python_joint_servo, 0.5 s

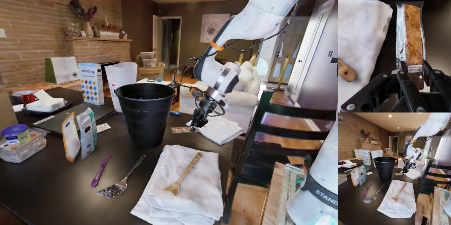R joints -16 15 -7 -139 62 150 58, 486 -151 92, 33 32 -89, 70 -72 0, 27. Camera 166 502 487, 53 -75 -40, -80 -59 4
arm.servo_j([-0.277, 0.261, -0.118, -2.419, 1.089, 2.614, 1.007])
arm.gripper.move(0.027)

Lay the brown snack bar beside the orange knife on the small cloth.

arm.servo_j([-0.378, 0.401, -0.185, -2.178, 0.777, 2.309, 0.778])
arm.gripper.move(0.000)
